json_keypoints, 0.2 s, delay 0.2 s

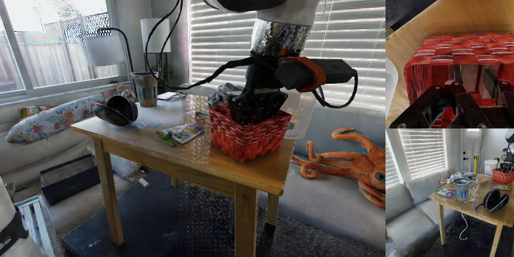R 468 -212 43, 4 22 -98, -96 26 2, 35. Camera 102 -429 226, 62 68 -39, 73 -68 -2
{"arm": {"points": [463.2, -238.2, 160.3, 494.7, -219.5, 42.8, 442.1, -205.1, 43.6]}}

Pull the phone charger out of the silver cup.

{"arm": {"points": [460.1, -234.9, 164.3, 493.0, -215.1, 47.3, 440.5, -200.4, 47.8]}}
